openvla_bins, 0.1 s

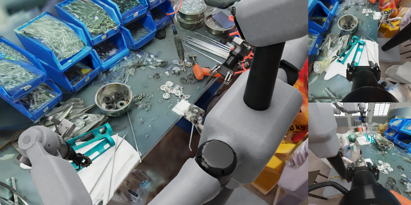R 254 -61 1185, -59 80 11, -68 -57 47, 59. L -260 208 976, 16 33 93, 87 40 -29, 66. Camera 1016, 0 -63 -78

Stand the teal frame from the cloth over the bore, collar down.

128 128 128 128 127 128 173 125 125 138 118 139 143 189
